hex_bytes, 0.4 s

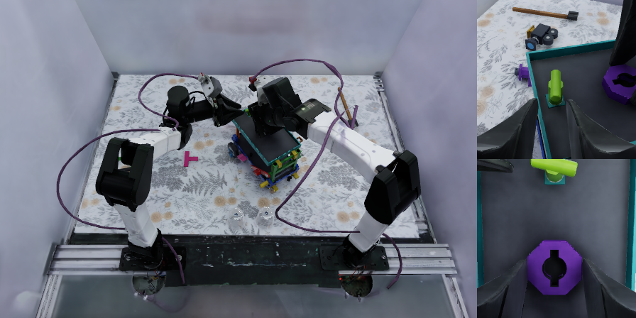R 68 743 555, -38 71 60, 84 0 54, 42. L -6 723 606, 95 0 32, 32 -2 -95, 22. Camera 937, -1 86 50, 100 1 0

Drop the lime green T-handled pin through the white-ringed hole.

800800800800800800FFF8108077FD800800800C25
